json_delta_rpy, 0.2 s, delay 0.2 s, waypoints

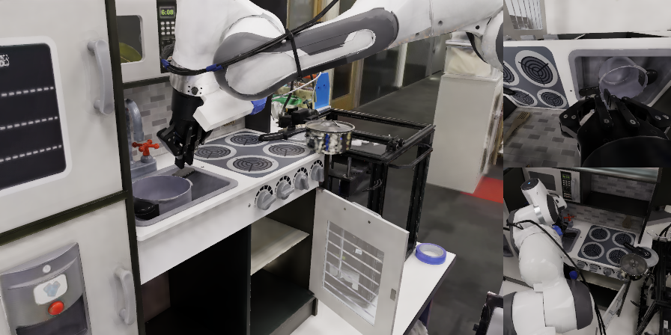R 747 269 577, 32 -12 -94, 12 99 -9, 17. Camera 156 884 886, 53 -77 -36, -82 -58 1

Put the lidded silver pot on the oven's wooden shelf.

{"arm": {"position": {"x": 12.7, "y": -9.4, "z": 25.0}, "rotation": {"roll": -18.6, "pitch": -7.8, "yaw": 24.0}, "grip": 0.05}}
